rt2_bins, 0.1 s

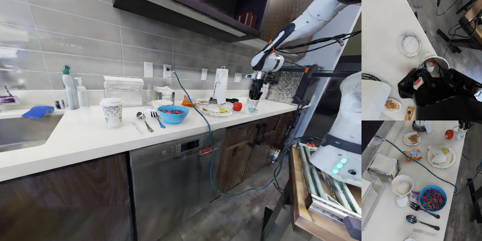R 398 -344 90, -1 -1 -100, -61 79 0, 36. Camera 249 741 259, 57 -74 -36, -77 -63 8

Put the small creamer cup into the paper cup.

0 128 128 128 128 128 128 152
